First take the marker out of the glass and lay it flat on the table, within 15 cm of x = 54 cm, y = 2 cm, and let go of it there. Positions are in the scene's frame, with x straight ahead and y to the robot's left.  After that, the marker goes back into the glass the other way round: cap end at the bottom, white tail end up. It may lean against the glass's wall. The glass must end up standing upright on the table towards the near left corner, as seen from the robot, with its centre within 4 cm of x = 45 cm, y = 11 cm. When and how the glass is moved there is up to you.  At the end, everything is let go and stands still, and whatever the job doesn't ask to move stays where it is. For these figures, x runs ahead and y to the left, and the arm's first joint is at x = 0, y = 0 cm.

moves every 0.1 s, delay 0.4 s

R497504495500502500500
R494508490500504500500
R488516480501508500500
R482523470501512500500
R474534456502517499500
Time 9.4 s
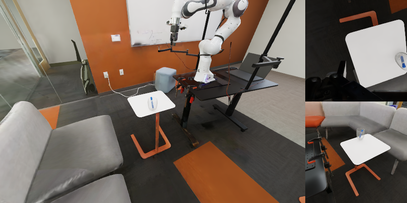C535 R549552553495599486514486402088e672479559

R468543446502522498500
R463550439502525498500
R460554435502527497500
R459556434502528497500
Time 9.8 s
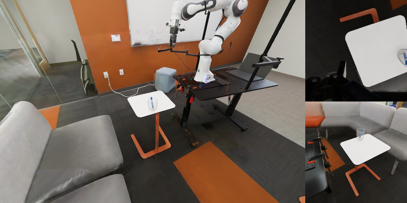C535 R545557547494599488504488401088e668477558

R458557434502528496500
R456556433501529496500
R454554432501529496500
R452554431500529496500
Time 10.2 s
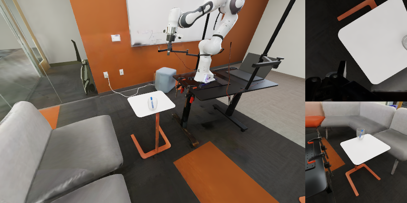C535 R535572528492599492479491403088e653471552

R451555432500529496500
R450556433501528496500
R449557433501528496500
R449558432501528496500
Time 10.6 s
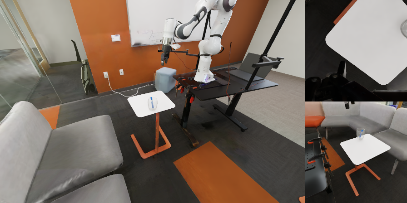C535 R524589509493600496452493413088e630469544

R448558431501528496500
R450558434501526496500
R451557438502524497500
R456555448502519497500
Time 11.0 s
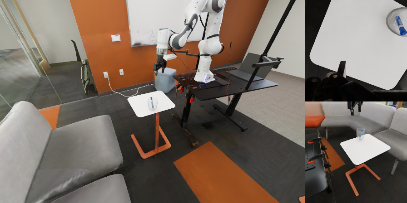C535 R513604490496600498429496430088e605475535

R461552456503514498500
R468547467503509498500
R473542474503505499500
R480531485503503499500
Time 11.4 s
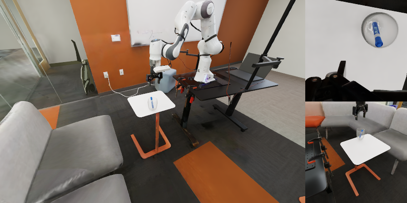C535 R502620470499600497414498449088e586488526

R486522493503502499500
R490512498503501500500
R493505501503501500500
R495500502503501500500
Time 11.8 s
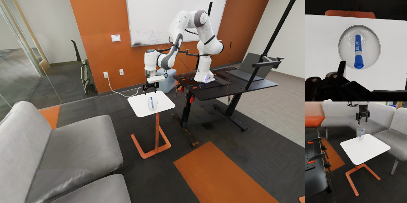C535 R495634460500600497411499455088e576499518

R496499502503501500500
R497499502503501500500
R498500503504501500500
R499501502503501499500
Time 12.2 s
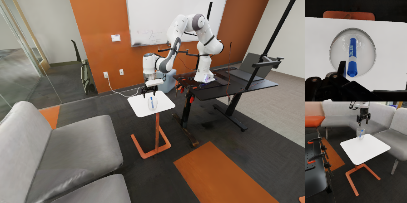C535 R493637459500600497411499455088e573503517

hold
hold
hold
hold
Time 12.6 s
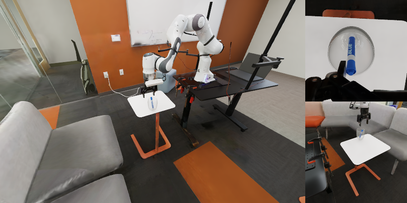C535 R493637460500600499410500456088e573504516

hold
hold
hold
R500502499500500500486
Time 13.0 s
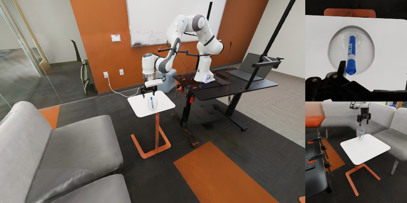C535 R492637460500600500410500456088e573504516

R500505499500500500486
R500509498500500500472
R499513497500500500482
R498518496500500501468
R497522496500500501477
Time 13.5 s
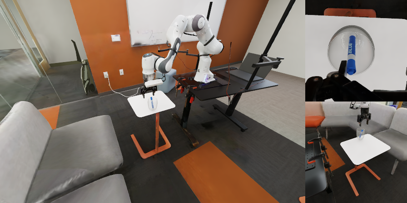C535 R492637460501600500410501456076e573505515

R497524496499500501479
R496525496499500502489
R494521496498500502492
R494517496498500503500
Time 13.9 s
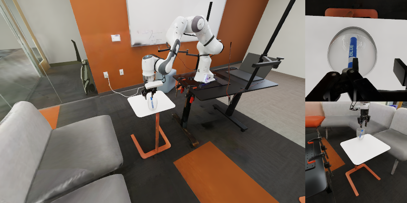C535 R493641460502600501410502456045e572507514

R494510495498500503500
R494505496498500503500
R494502496498500503466
R495501496498500503466
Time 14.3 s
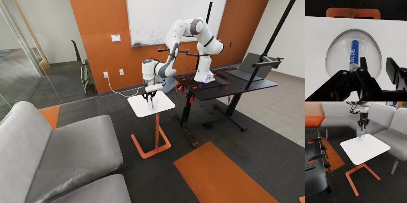C535 R494648460503600502410503456034e570511513

R495501496498500503468
R496501497498500502478
R497502498499500502488
R499501499499500501495
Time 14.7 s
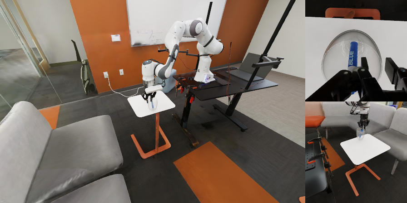C535 R493649460502600502410503456021e569512513

R500497499499500501495
R501494500499500500495
R503486502
R505477503
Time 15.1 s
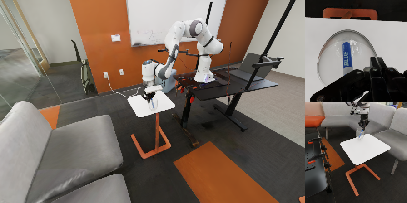C535 R492649459501600501410501456005e569512512

R516475510
R527474518500502499495
R536477524
R539481526
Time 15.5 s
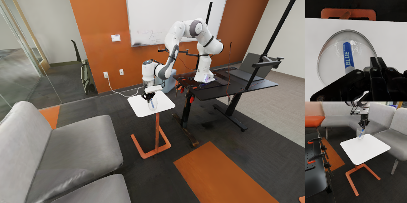C535 R491649458500600500410500456005e570511513

R534483523500502499495
R528485518
R520485513
R514486509
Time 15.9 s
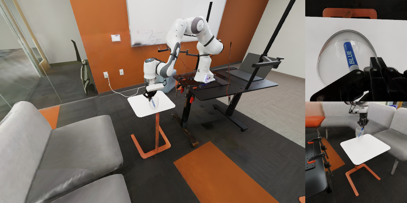C535 R497646462500600500410500457005e572507514

R510487506
R508488504
R508488504
R507489503
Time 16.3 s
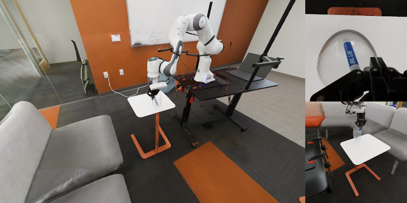C535 R501645465500600501409500457005e575502515

R505492502
R504496501
R502499500
hold
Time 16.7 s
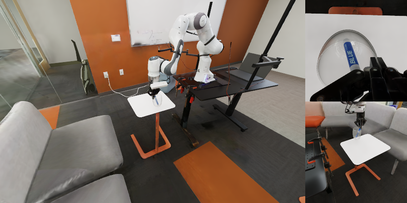C535 R503643466500600501409500458005e576500516

R499502499
R499502499
R498502499
R498502499
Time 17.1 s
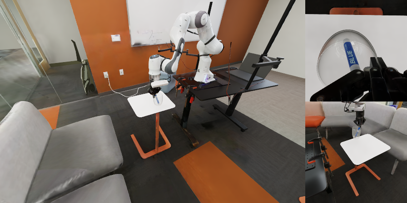C535 R504641467500600500409500459005e577499517

R498502499
R498502499
R498502499
R498502499
R498502499
R498502499
R498502498
R499501498
hold
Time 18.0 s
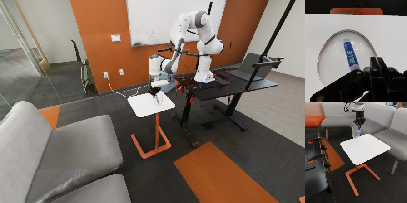C535 R504641467500600500409500458005e577499517

hold
hold
hold
R504500502
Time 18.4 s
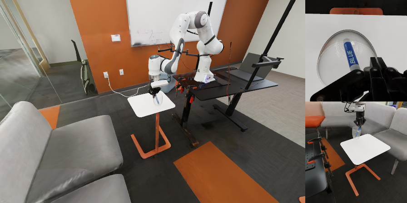C535 R503642467500600500409500458005e577499517

R507500504
R516500511500502500495
R524500517
R537498526500503500495
R546494533500504501495
R551491537500505502495
R552489538500505502495
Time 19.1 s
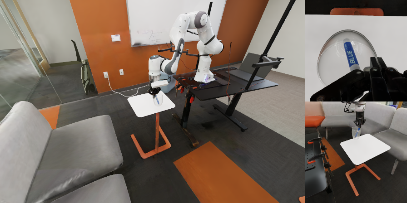C535 R505643467501600500409501458005e577498517

R543495532500505502495
R533501526500505503495
R520506517500504503495
R512509512500503503495
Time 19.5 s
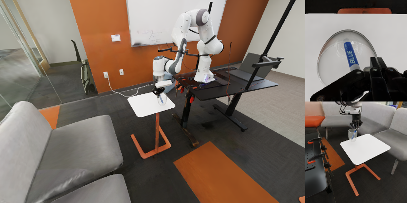C535 R517645475502600500408502460005e580495519

R506507507500503503495
R503506504500503503495
R502504503500502502495
R502502503500502502495
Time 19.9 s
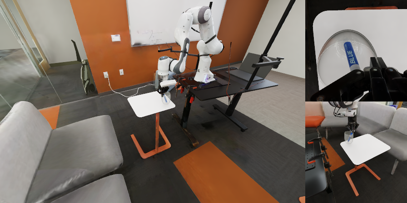C535 R524647480502600500408502462005e582492520

R502500502500502502529
R501499502500502503529
R501499502500502503527
R501499502500502502518
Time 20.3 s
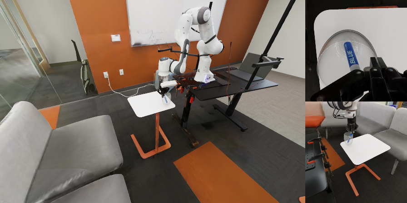C535 R525649480502600500408502462005e582493520

R503494503501502502508
R503488503
R503473502
R503460502
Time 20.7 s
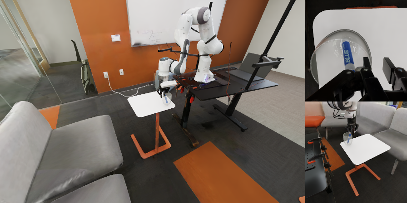C535 R524649480501600499407501463034e582492520

R513457506509500503500
R524459509517501505500
R534471509525501508500
R540483508529501510500
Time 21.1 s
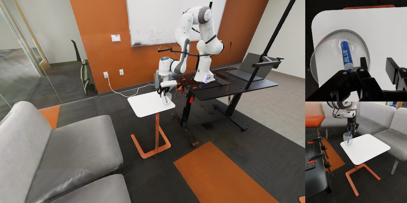C535 R523645480499600499407499463034e585490519

R533491509525501508500
R522495511520501507500
R507496513513501505500
R497496514508500503500
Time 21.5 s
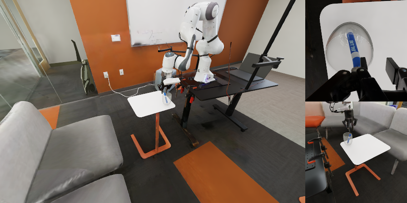C535 R530637480493598518407500464034e594485516

R494497513506500502500
R494497511505500501500
R496497509504499501500
R496497506504499501500
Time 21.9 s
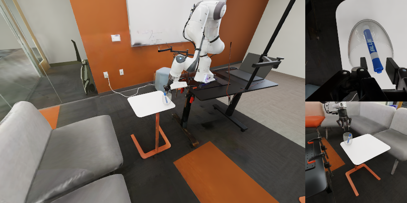C535 R537636480488594531406500465034e600484511

R497498504503499501500
R497498502
R498498500
hold
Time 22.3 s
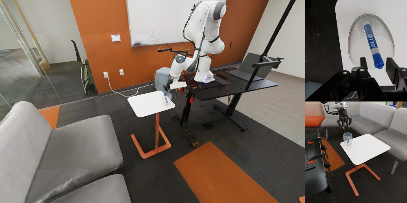C535 R537636482488593534406500465034e600484511

hold
hold
hold
hold
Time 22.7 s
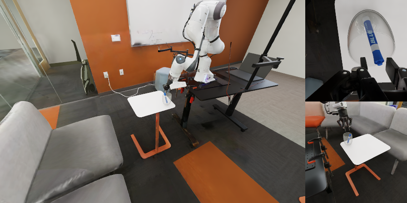C535 R536635483487593535406500465034e601484511

hold
R500501500500497500500
R501502500500493500500
R502503500500485500500
R504504500499478499500
R506505500498472498500
R507505500497469498500
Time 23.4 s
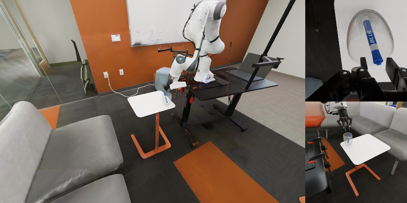C535 R535635483486592536407500463034e601484510

R508506501497470497500
R508506501497472497500
R506511502497480497500
R503516503497487497500
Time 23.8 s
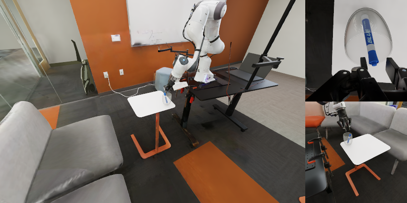C535 R535637483477591533418500442034e601484510

R501521504497493497500
R499526504497495498500
R497528503497496498500
R496528501497497498500
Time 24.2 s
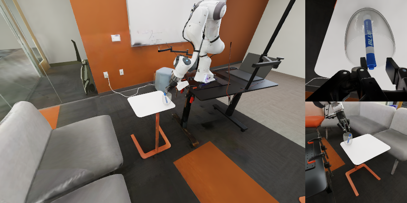C535 R535639484471591528432501427034e600485510

R495524498497498499500
R495520497497499499500
R497515495497499499500
R499510494497499499500
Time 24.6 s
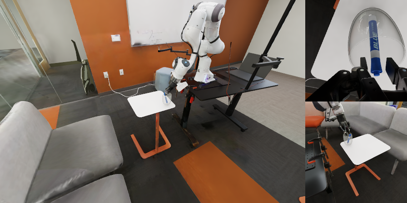C535 R534645487471592527435502424034e598488508

R500507494497499499500
R501505494497499499500
R502505495497499499466
R502504495497499499466
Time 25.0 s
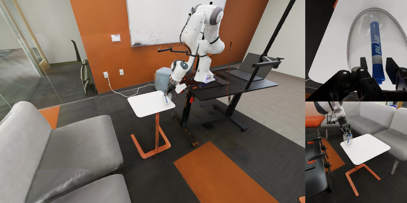C535 R533649487471592527435502424034e596490505

R502504496497500499469
R502502498498500499479
R501501499499500500484
R502501500499500500484
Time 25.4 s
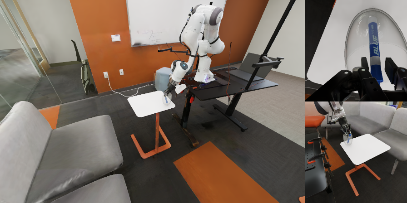C535 R533649486471592526435501424021e596491505

R503496499499500500485
R504491499
R506475498
R508460497
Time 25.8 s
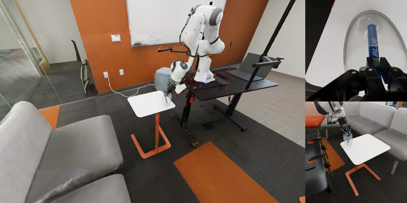C535 R532649486471592525435500424015e595491504

R509439498
R511423502
R512414505
R513411508502500497490
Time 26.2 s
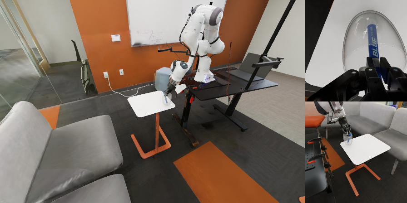C535 R532647484470593523436499424015e597489507

R502426507502500497490
R490443504502500496490
R487465504502500496490
R487480504502500496490
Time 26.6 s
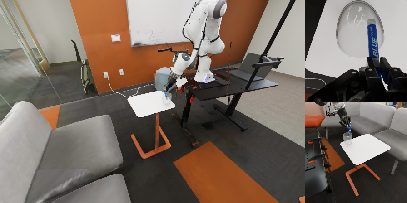C535 R530627481469592523435497424015e604480516

R494490504503500496490
R500494504503500496490
R503496503503500497490
R504497504503500497490
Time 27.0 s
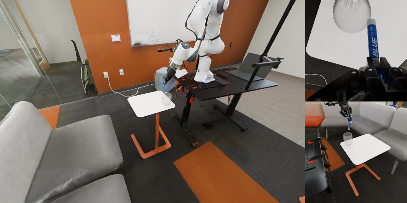C535 R526613481469592522435496424015e610475525

R504497504503500497490
R503497505503500497490
R503497503502500497490
R501497502
